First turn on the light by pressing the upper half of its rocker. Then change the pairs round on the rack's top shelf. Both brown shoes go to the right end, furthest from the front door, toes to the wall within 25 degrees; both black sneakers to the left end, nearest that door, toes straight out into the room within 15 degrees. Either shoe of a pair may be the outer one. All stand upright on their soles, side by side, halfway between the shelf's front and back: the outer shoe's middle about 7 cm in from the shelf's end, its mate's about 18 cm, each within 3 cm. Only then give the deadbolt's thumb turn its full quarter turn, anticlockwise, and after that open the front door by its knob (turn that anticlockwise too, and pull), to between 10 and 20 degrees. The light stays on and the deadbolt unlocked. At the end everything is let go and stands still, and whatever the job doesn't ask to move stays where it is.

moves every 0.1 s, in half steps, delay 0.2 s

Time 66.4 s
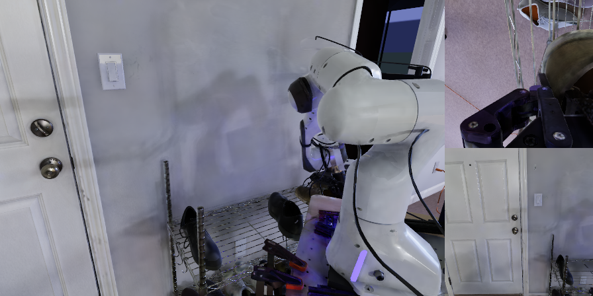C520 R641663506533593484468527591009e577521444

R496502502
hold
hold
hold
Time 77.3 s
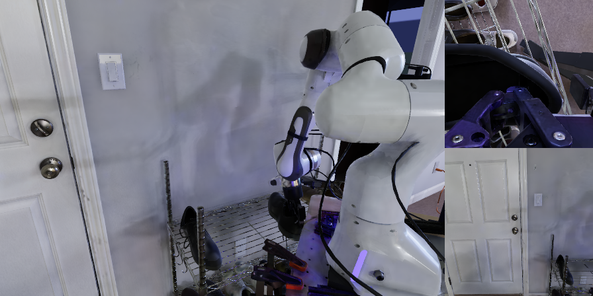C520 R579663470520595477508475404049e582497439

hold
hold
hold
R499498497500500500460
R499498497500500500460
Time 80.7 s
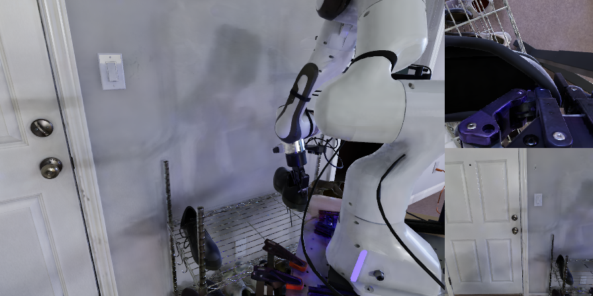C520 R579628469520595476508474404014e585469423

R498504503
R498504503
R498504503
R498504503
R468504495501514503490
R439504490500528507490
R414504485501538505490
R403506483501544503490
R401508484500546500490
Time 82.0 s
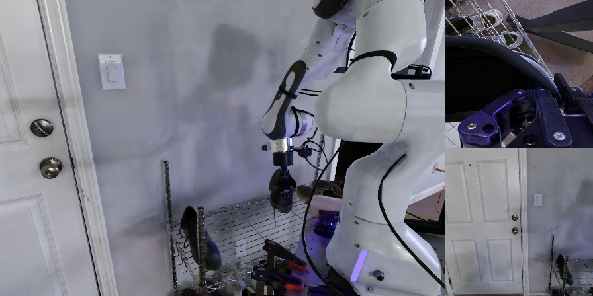C520 R558628466507596472480474406014e581469423

R398510508500550496490
R398512513500552496490
R399514515500552496490
R398514520500554496490
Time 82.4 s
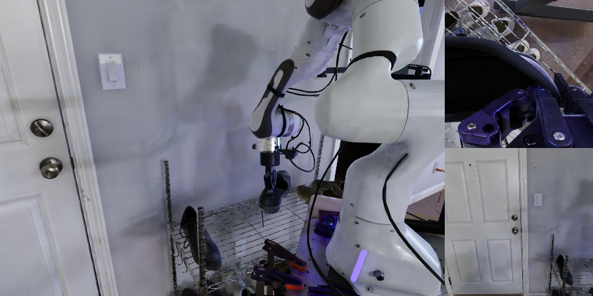C520 R545627465502596470461473412014e578470424

R398514524500554496490
R396514528502556497490
R397516531502556497490
R398516533502558497490
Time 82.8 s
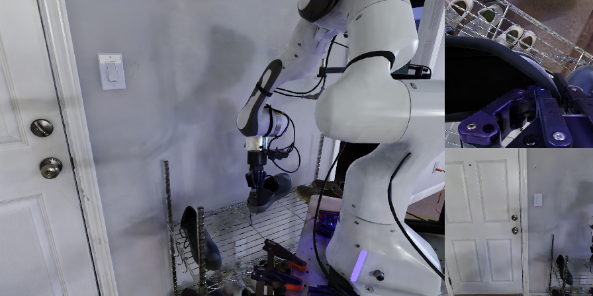C520 R528627467494595470438473426014e573472426

R398518536500558496490
R401518540500560496490
R402518542500562496490
R404518546500562496490
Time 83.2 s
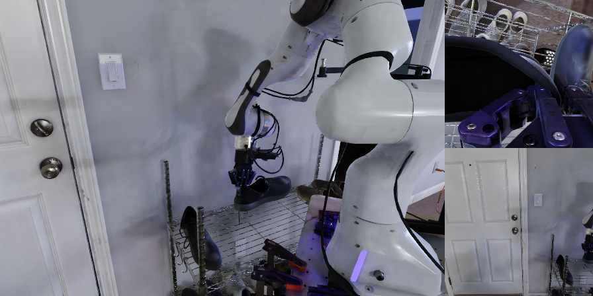C520 R514627471487595473421473445014e568475428

R410520547500562496490
R415520550500562496490
R422522552500564496490
R430522554500564496490
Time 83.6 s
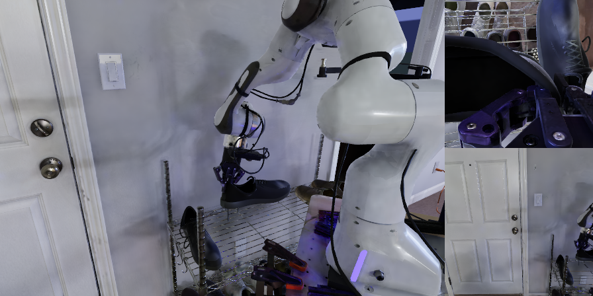C520 R500627476479595477409473470014e563478429

R434522554500564496490
R441522554499562495490
R444522553499562495490
R449524552499562495490
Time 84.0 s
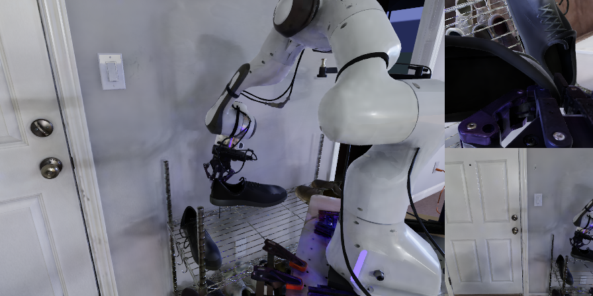C520 R489626483473595484404473498014e558481430

R454524552499564495490
R459528550499564495490
R465530549500564496490
R470536548500564496490
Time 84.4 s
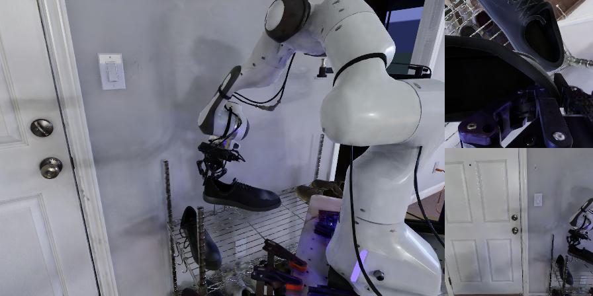C520 R483627489470595491406473523014e553484430

R476544546500562496490
R486554545499562495490
R493560544499562495490
R506570545499564495490
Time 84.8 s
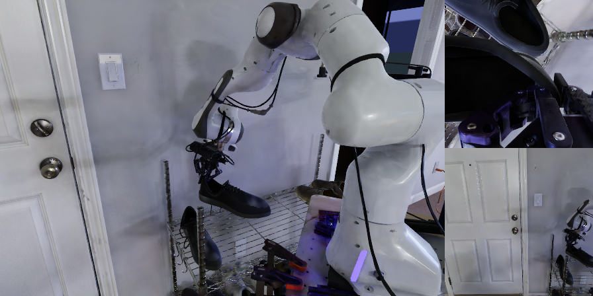C520 R478629496469595500419473552014e547487430

R515576546499564497490
R528580544499564497490
R537584544499562497490
R535594536500550496490
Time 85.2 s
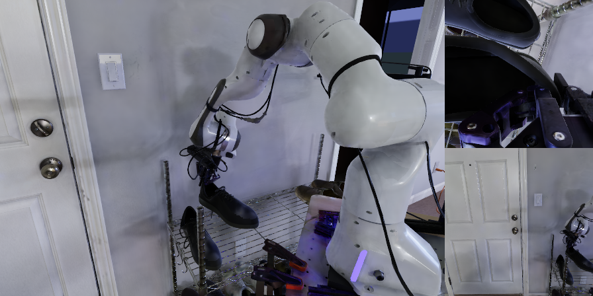C520 R479635501471595507435474571013e542492430

R525598528502538497490
R512582519502524497490
R505578512501516498490
R501572510501510498490
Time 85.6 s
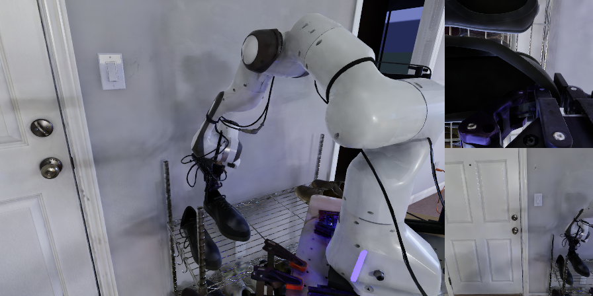C520 R485647505474596513453475585013e540501432

R498566511501508498490
R498562508501506498490
R499552506501506498490
R497546505502506497490
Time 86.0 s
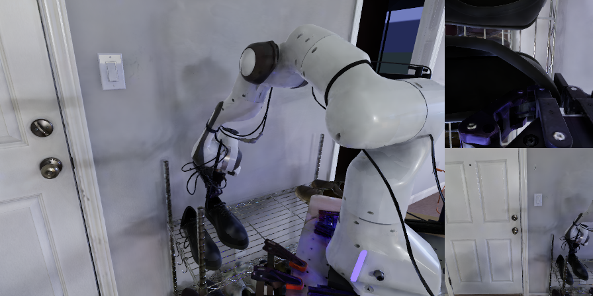C520 R485654506474596514454476586013e539508434

R498542503502506497490
R498540503
R499540502
R501542503
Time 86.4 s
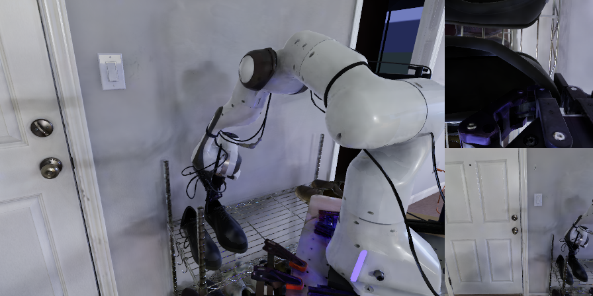C520 R485657506474596514455475586013e539511434

R503542502
R503536502
R503530502
R503524502
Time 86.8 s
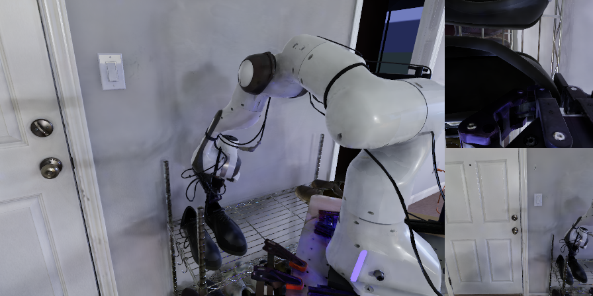C520 R485661506474596514455475586013e538514434

R502522501
R502518501
R500514500
R502508501
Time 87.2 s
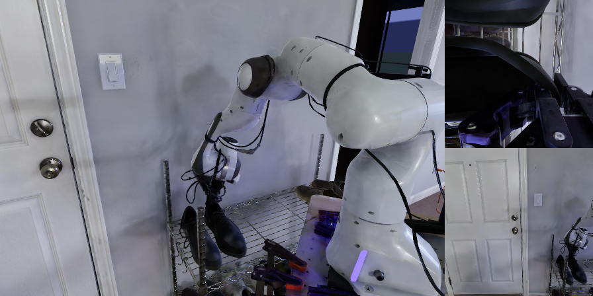C520 R485663506475596515456475587014e537516434

hold
hold
hold
hold
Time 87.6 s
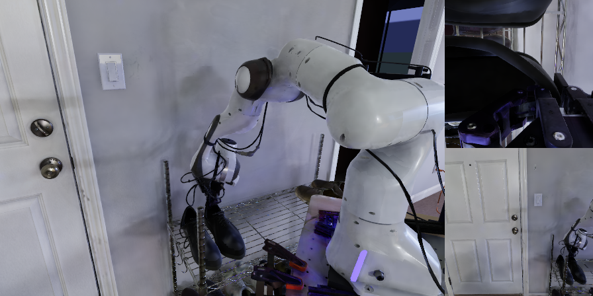C520 R485663506476596515457475587014e536517434

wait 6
R503502502500498500526
R503500502500498500526
R503500502500498500526
R503502499500498500517
R512474491500498500508
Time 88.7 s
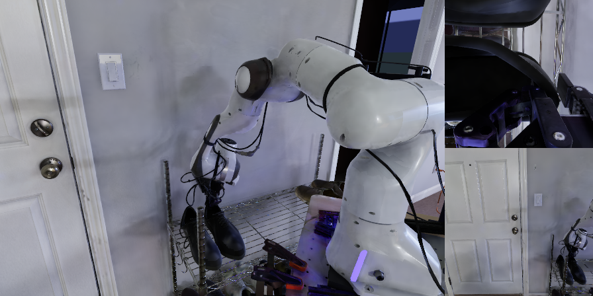C520 R484663506476596515457475587027e536517434

R520444486
R532400472
R541362457
R547340430
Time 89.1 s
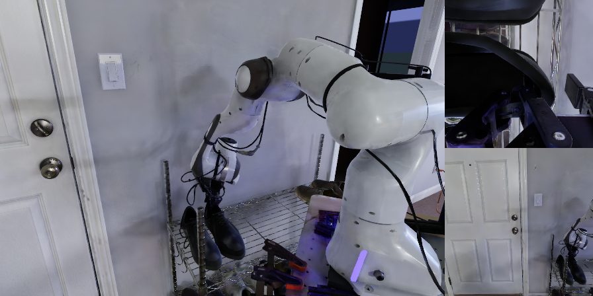C520 R486660508476596517457474586040e537512433

R540372431495496501500
R547372411496496500500
R553376397496496500500
R557366385
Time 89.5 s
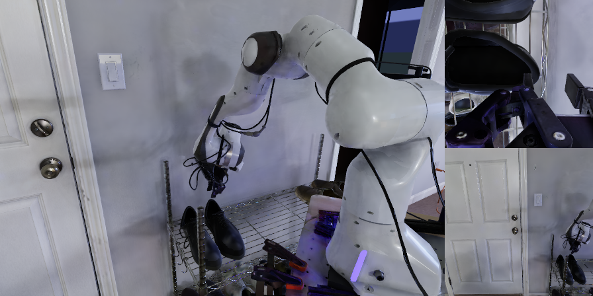C520 R489645505475595517458473587040e541498432

R549392403
R539422425
R530454448
R522476462
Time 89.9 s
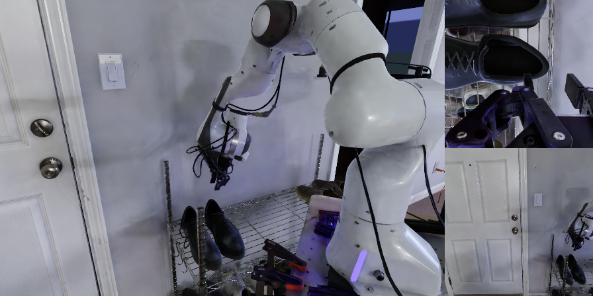C520 R493629495475595516458474587040e546483427

R517486471
R514486476
R510486483
R506486490
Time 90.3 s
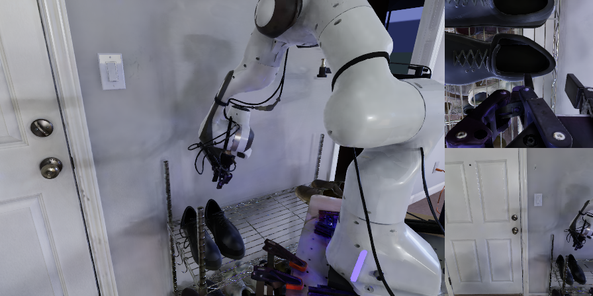C520 R495628491476596515458475587040e547478425

R503490495
R499494497
hold
R497504501
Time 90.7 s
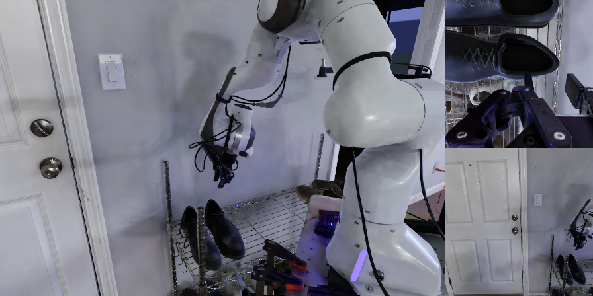C520 R496626490475596515456475586040e548477424

R498504503
R498504503
R498504503
R498504503
R498504503
R498504503
R498504503
R495504504e496504502
R486504501500496500500e493506500
R471504497500490500500e488506500
R454502492499482497500e480508498
R436502484499474497500e475510495
R420504475499468495500e469512494
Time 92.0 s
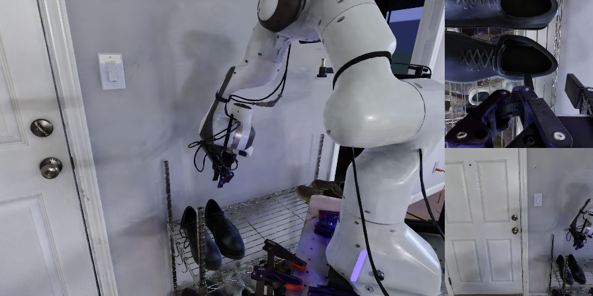C520 R494625489475596515454474585040e547476423

R411504470498464492500e464512491
R405506464499460490500e459514488
R404506458499456486500e453516485
R402508453501454482500e450516483
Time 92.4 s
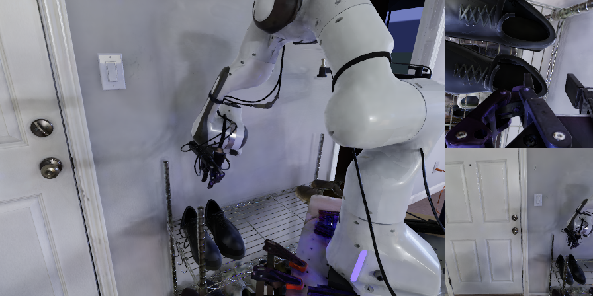C520 R483624486474596512440474576040e544477422

R403508448503450479500e447518481
R406510446507448476500e444520477
R411510446509446473500e442520473
R414510448514444469500e439522469
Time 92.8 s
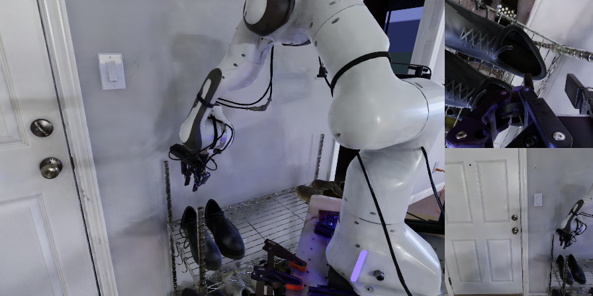C520 R465624476478597507418478554040e537479419

R421510452520442465500e437524466
R426508460525442464500e436524463
R430506469531444462500e436526459
R431500479538444462500e435526456
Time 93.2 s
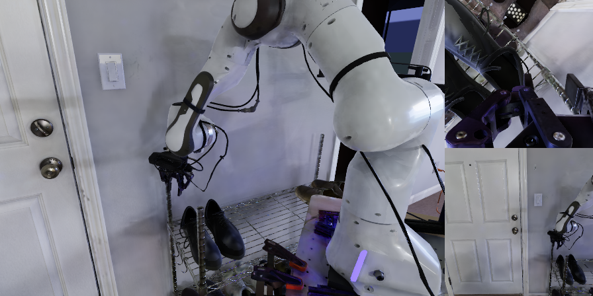C520 R453624467488599509405486527040e530481415

R430492490545446461500e436526451
R426482501553448464500e438526448
R420470511558450467500e440528444
R410458520563452471500e442528441
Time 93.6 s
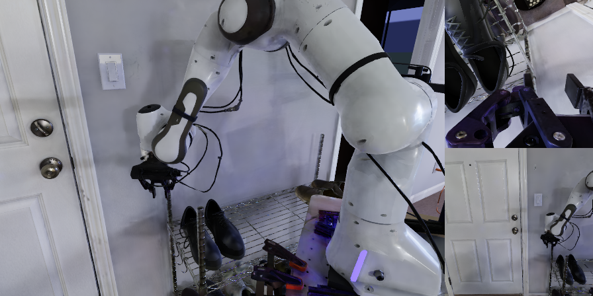C520 R441623461500596527400503491040e520483407

R400444525567452476500e444528440
R388430526570454483500e445528438
R379416522574456487500e449528436
R368404516575458495500e452528435
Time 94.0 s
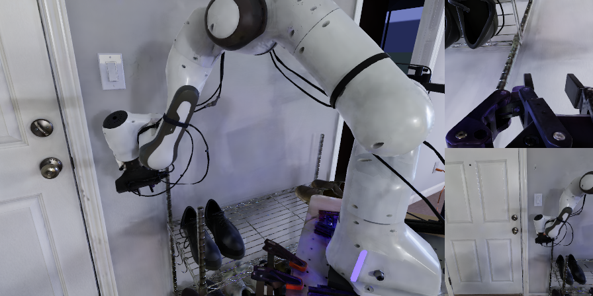C520 R429616460501586551407519470040e514485400

R361392505574458499500e456530436
R353384494573460505500e458530437
R351376481570460510500e462530439
R351372470568462514500e466528439
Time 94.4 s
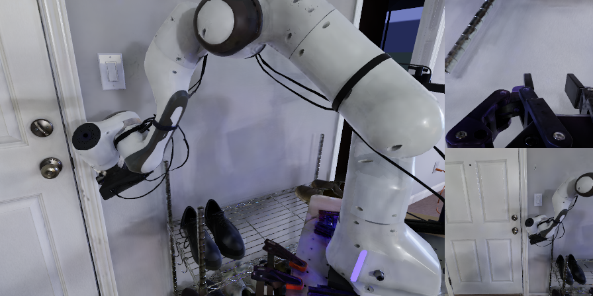C520 R407600460487561578418538457040e507488390

R357370456564464516500e468528443
R363372446558466520500e474528446
R372378438553468521500e476526449
R385386436548470521500e479526453
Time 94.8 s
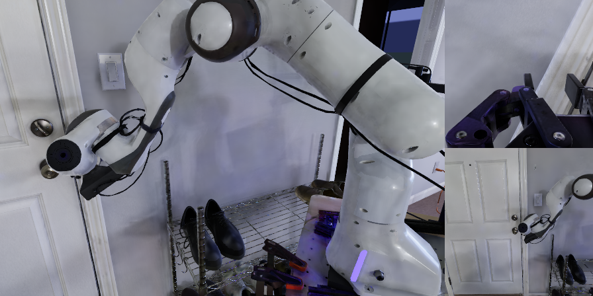C520 R389583454470537588424546454040e504489382

R398396437544472521500e482524459
R412410440539474520500e483524465
R427424446531478518500e486522471
R442442457525482517500e488520477
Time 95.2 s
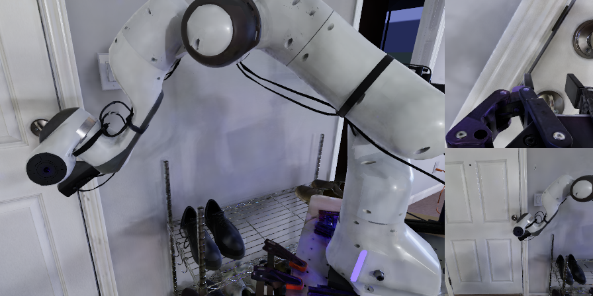C520 R372565442453512587427551454040e501491375

R459458472518488513500e491518483
R472474484512492511500e493516489
R482486492508494509500
R486492496508496507500
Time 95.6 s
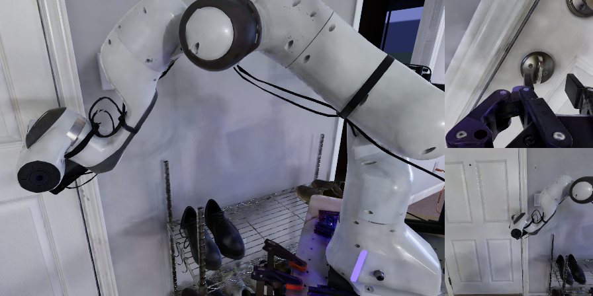C520 R366558437447503585428551453040e501492373

R488492497508496507500
R488492497508496507500
R489492496508496507500
R490496497506496506500
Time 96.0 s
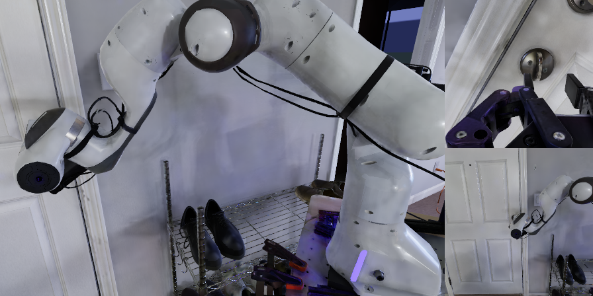C520 R365558437447501585428551453040e500493372

R493498496
R497498498
hold
hold
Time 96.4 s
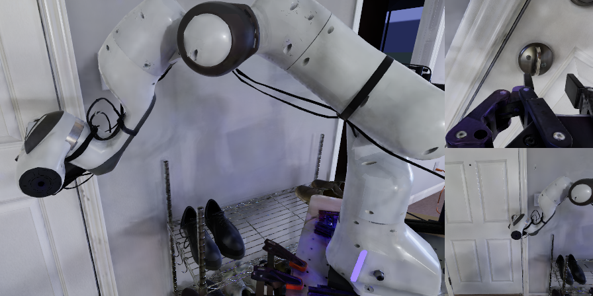C520 R364557436445498584427550454040e500494372

hold
hold
hold
hold
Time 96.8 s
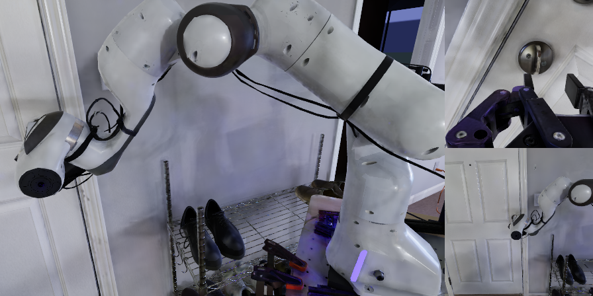C520 R364557437445497584427550454040e500494372

R488500521498500499495
R474498541498500499495
R462498559
R454504568
R459508555499498495500
R460508549499498495500
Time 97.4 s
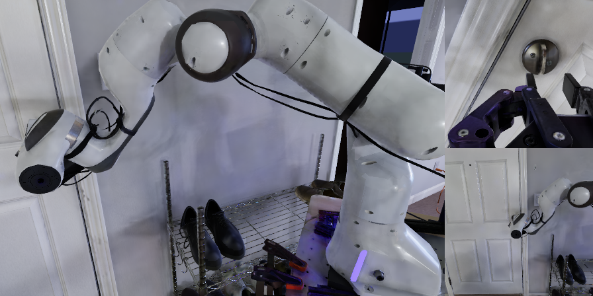C520 R361555442446496584426549454035e499497374

R461508540499498495500
R462506534497498494500
R466508531498498492500
R474508524497500494500
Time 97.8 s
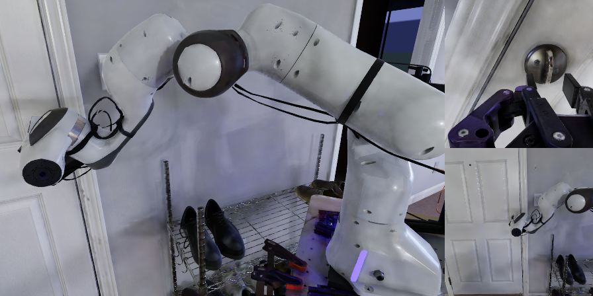C520 R358555448446496584425549454035e498503377

R478510522497500494500
R481510521495500493500
R481512521495500493500
R482510524492500493500
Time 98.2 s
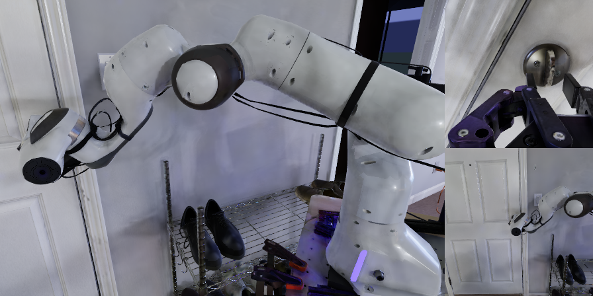C520 R355554451445494584426549455035e497508379

R483510525492500493500
R485510522492500493500
R488510516494500494500
R491512511495500493500
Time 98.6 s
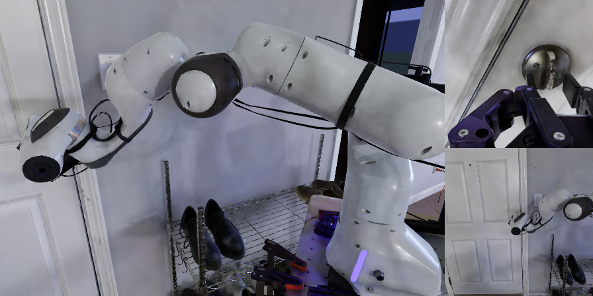C520 R353554454445495583426549454035e497512380

R493512508495500493500
R494512506493500492500
R496510507492500493500
R496508507494500494500
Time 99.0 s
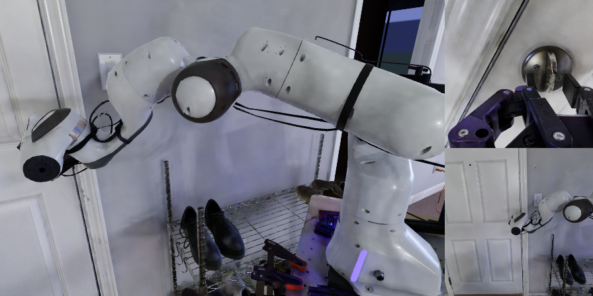C520 R352555454445495583426550454035e496514381

R499504506
R501504503
R501504498
R500502496
